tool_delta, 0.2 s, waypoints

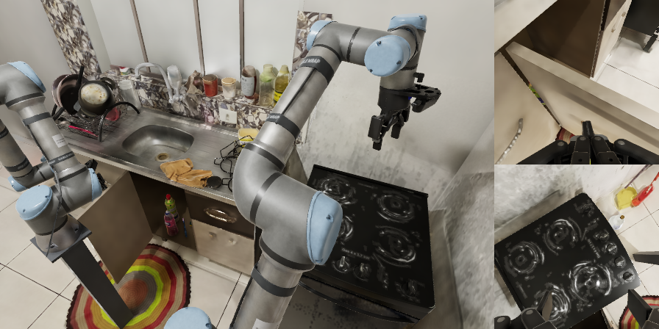R 391 486 640, 11 98 -14, -80 0 -60, 87. L -723 1071 1018, 57 82 10, 16 0 -99, 1. Camera 1628, 0 66 75, 100 0 0

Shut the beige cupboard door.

R500500500500500500501 L517513512501506498499
